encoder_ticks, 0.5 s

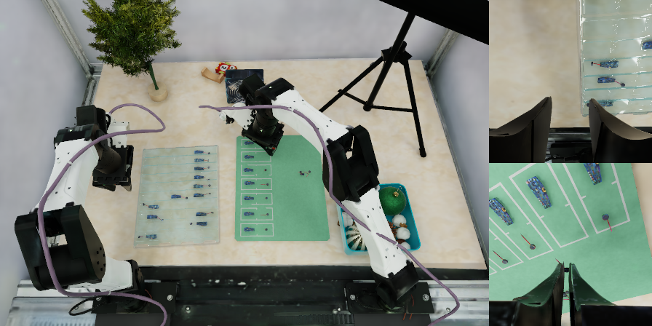R joints 36 139 127 -69 -3 -28, 392 -32 50, 7 15 -99, 89 -45 0, 5. L joints 11 82 63 -56 3 10, 258 352 112, 24 -1 -97, -1 -100 1, 40. Camera -155 16 959, 49 2 -87, 0 -100 -2
2457,3631,3492,1265,2014,1731,5,2168,2984,2759,1413,2082,2167,40

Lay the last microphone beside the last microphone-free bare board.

2456,3656,3510,1296,1996,1745,0,2168,2984,2759,1413,2082,2167,39
